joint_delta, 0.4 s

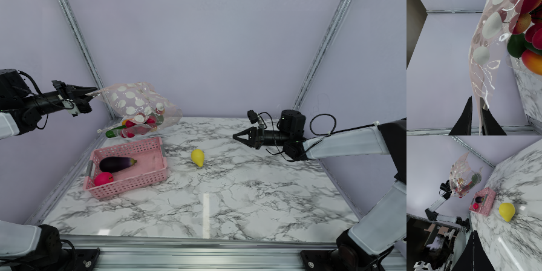R joints 19 99 48 39 -62 51, 343 -130 202, 16 98 -10, 46 -17 -87, 0. L joints 18 81 59 19 62 92, 407 374 342, 72 -70 -2, -2 1 -100, 15. Camera -90 2 574, 76 -1 -65, 0 -100 2

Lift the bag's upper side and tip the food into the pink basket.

L526487485486533518485
